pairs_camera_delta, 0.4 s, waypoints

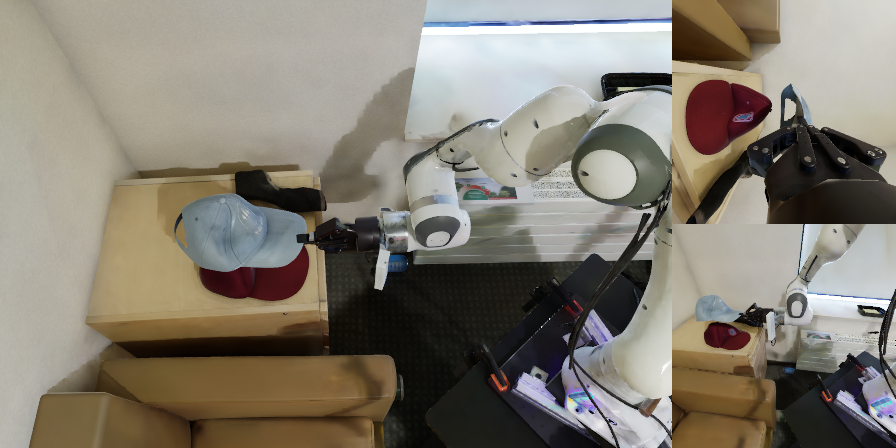R -72 33 1110, -100 8 1, -5 -47 -88, 1. Camera 1196, 0 -46 -89

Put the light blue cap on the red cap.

position x=+6 y=+27 z=+43 rotation rx=-2.3 ry=-2.5 rz=+1.9 grip=-1
